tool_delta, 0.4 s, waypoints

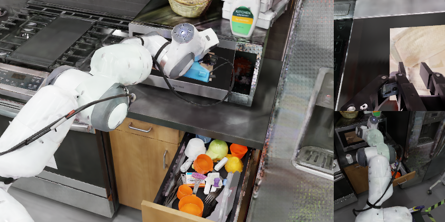R 146 775 1216, 28 72 63, -91 -2 42, 29. Camera 981, 0 65 76, 100 0 0

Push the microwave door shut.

R562487482502509500501
